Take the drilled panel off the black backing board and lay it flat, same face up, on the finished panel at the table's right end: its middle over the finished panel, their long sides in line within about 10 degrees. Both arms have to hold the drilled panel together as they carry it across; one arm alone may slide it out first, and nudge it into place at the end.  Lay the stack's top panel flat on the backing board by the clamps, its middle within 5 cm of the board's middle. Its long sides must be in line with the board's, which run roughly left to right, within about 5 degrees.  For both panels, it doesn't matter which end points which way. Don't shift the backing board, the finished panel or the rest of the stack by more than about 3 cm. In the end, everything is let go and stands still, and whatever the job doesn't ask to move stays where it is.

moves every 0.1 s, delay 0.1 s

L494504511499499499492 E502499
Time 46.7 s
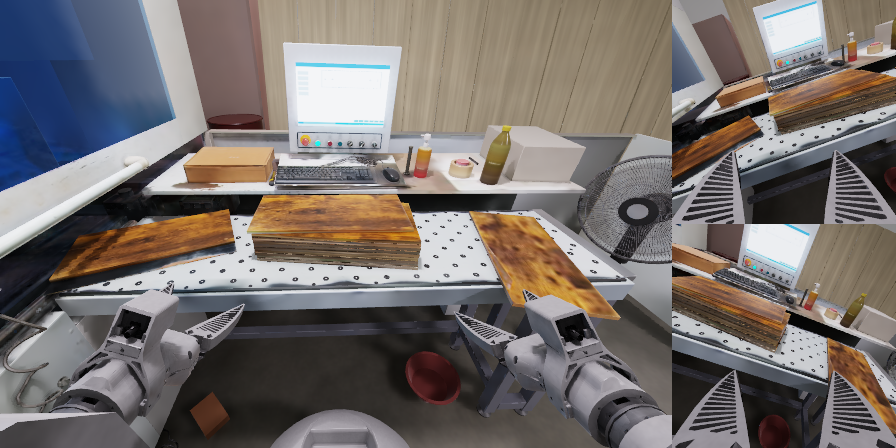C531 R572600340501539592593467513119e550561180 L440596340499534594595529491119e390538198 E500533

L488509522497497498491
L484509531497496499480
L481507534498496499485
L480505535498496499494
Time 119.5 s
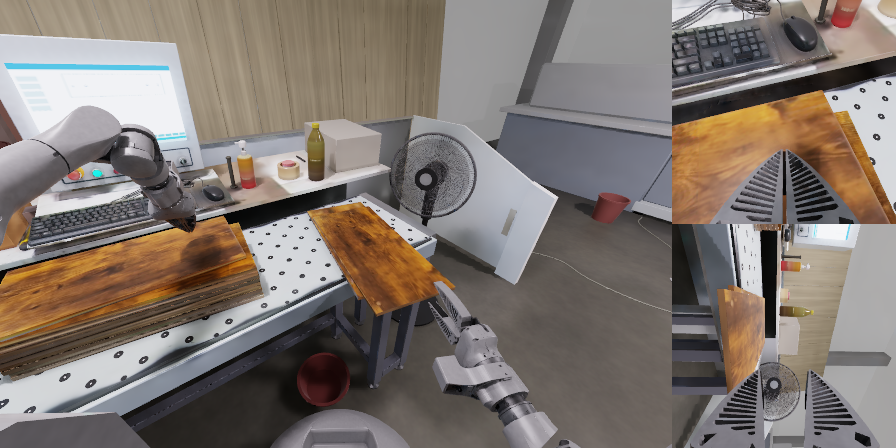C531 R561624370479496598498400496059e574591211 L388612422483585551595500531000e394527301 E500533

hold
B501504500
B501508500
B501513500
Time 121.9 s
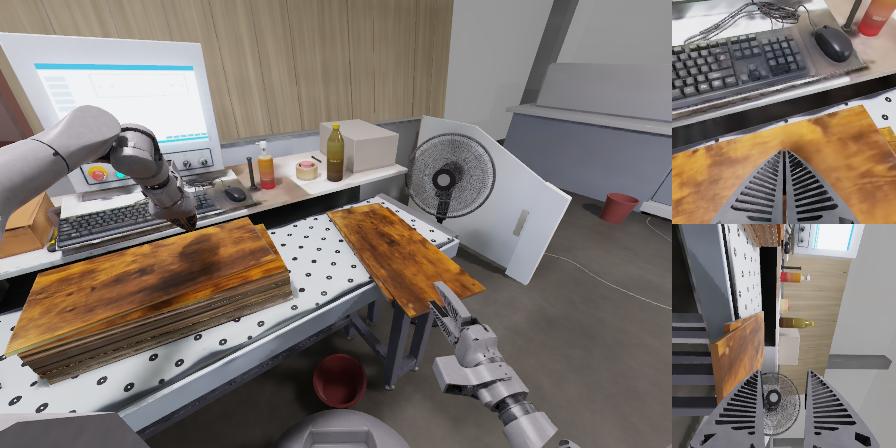C531 R561624370479496598498400496059e574591211 L389612422484585551595500531000e394526300 E500533

B502522500
B502522500
B502522500
B502522500
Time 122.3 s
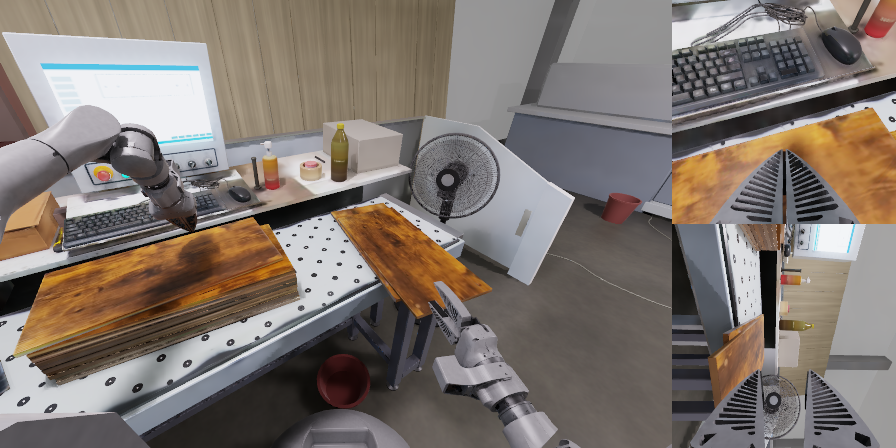C531 R561624370479496598498400496059e574591211 L389612422484585551595500531000e394526300 E500533

B502522500
B502522500
B502522500
B502522500
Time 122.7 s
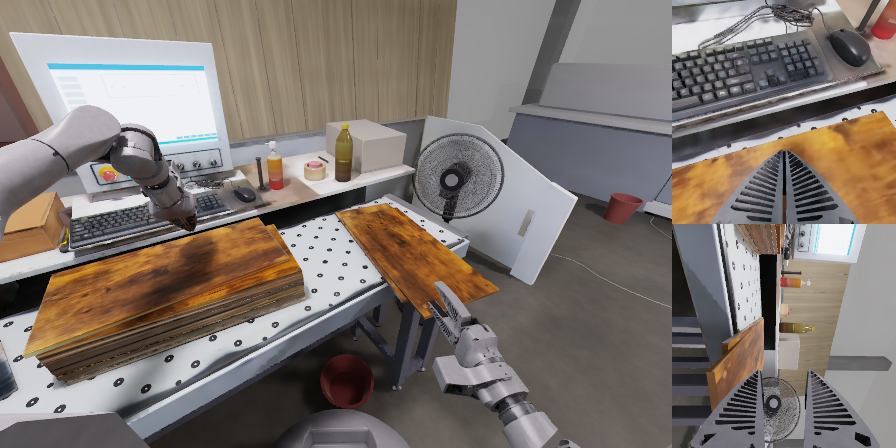C531 R561624370479496598498400496059e574591211 L389612422484585551595500531000e394526300 E500533

B502518500
B501513500
B501508500
hold
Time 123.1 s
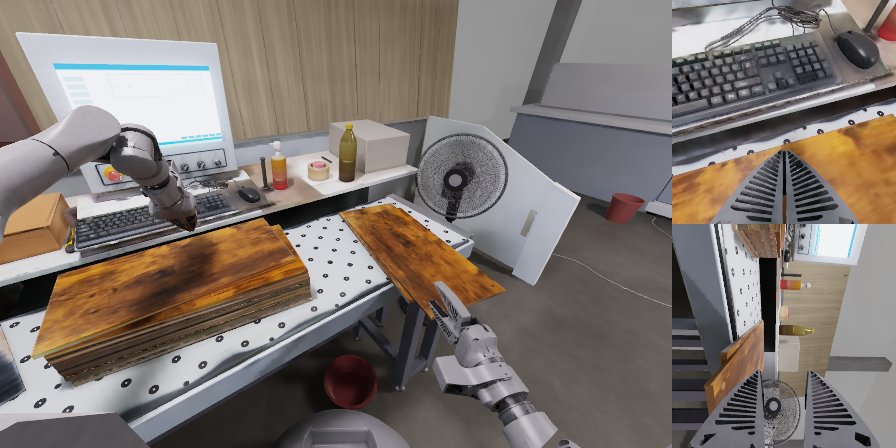C531 R561624370479496598498400496059e574591211 L389612422484585551595500531000e394526300 E500533

hold
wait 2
L498505501
L496510502
L494512501
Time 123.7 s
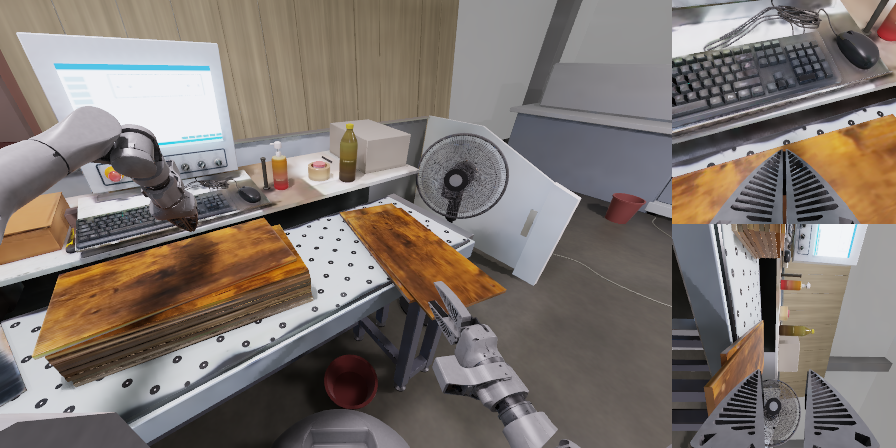C531 R561624370479496598498400496059e574591211 L389614423484584551595500530000e394527301 E500533

L497509500
L497509499
L497509500
L496509499
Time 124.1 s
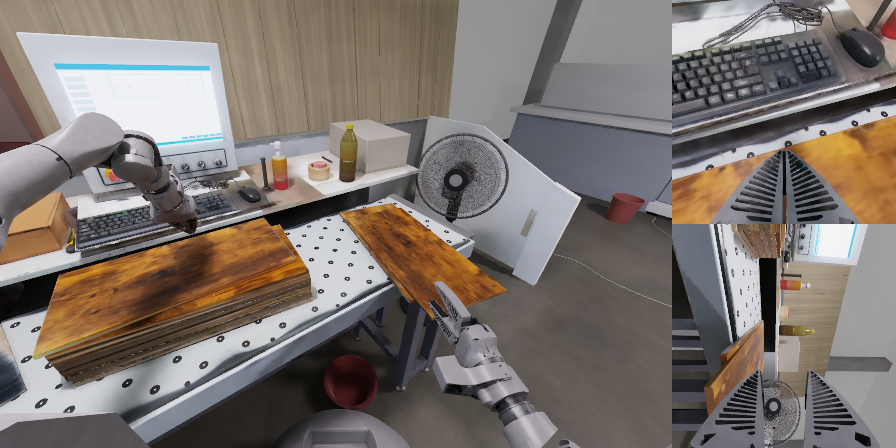C531 R561624370479496598498400496059e574591211 L388616424484584551595500530000e395527301 E500533

L497508499
L497508499
L497508500
L497508500
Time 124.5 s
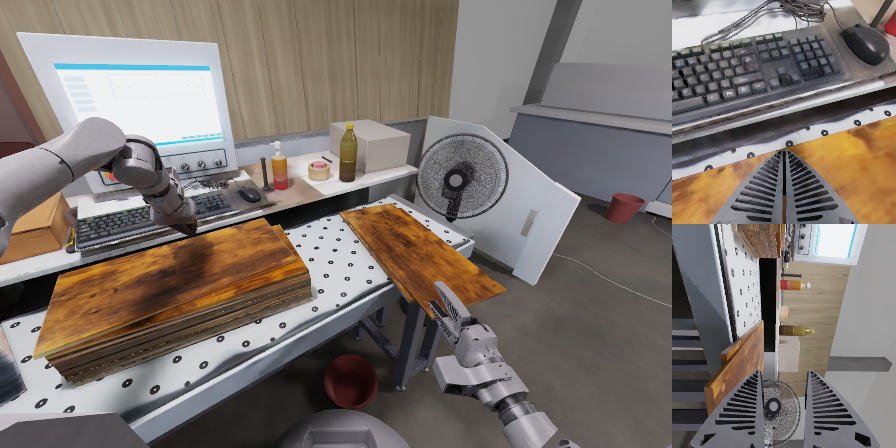C531 R561624370479496598498400496059e574591211 L387618424484584551595500530000e395528301 E500533

L497505499
L498503499
L498503499
L498503499
L498502498
L499502498
L499502499
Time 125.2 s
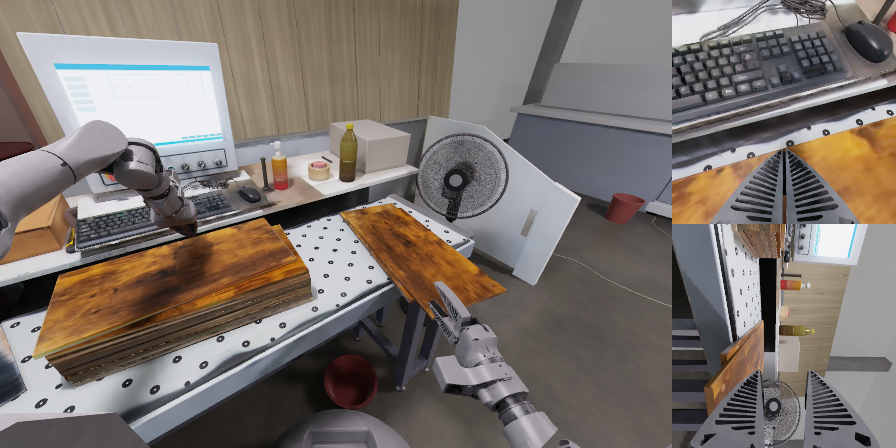C531 R561624370479496598498400496060e574591211 L387619424484584551595500530000e395528302 E500533

hold
L499501500
L499502500
L499503499
L500504499
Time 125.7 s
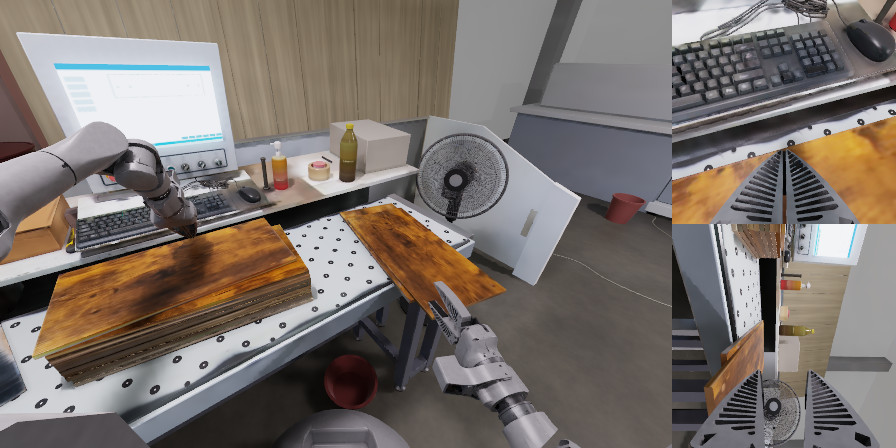C531 R561624370479496598498400496060e574591211 L386620424484584551595500531000e395528302 E500533

L501504500
L501504500
L501504499
L501505499
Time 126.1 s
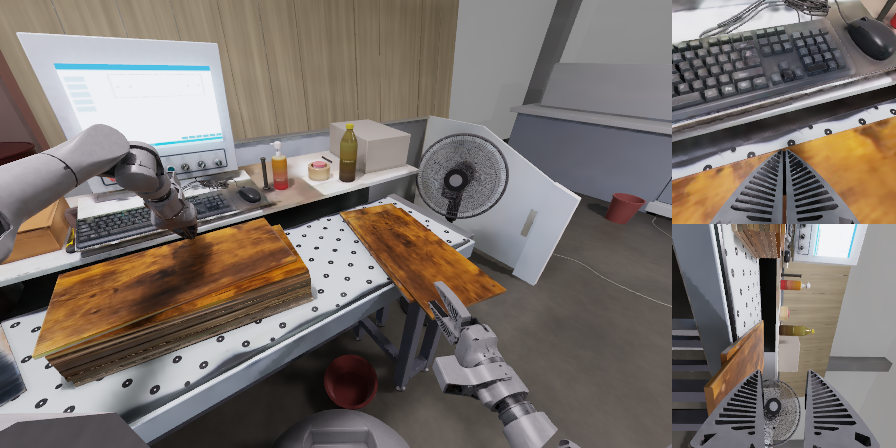C531 R561624370479496598498400496060e574591211 L386621424483584551595500531000e395529302 E500533

L501505500
L501504500
L501504499
L500500500
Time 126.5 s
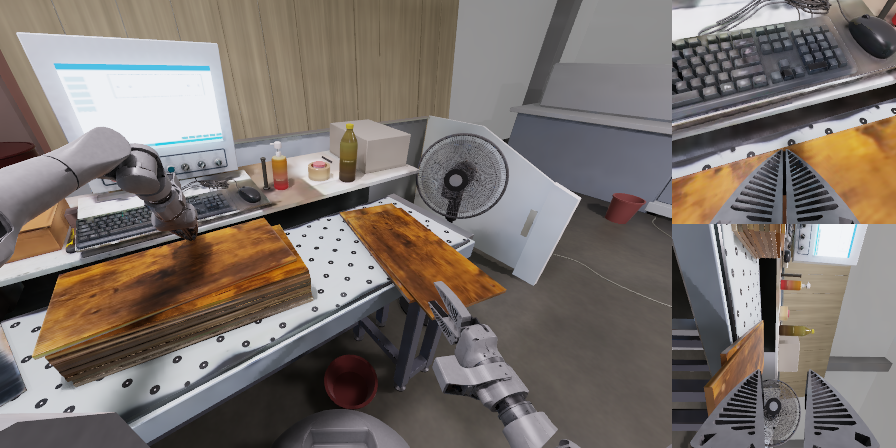C531 R561624370479496598498400496060e574591211 L386622424483584551595500531000e396529302 E500533

hold
hold
hold
hold
